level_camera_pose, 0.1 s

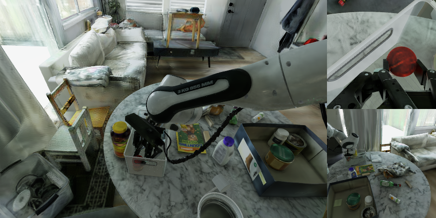R -63 544 358, -36 87 -35, -70 0 71, 43. Camera 595, 3 63 78, 100 -5 0
R484636340464587465430500571043

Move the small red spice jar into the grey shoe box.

R488619342465586464429501571003
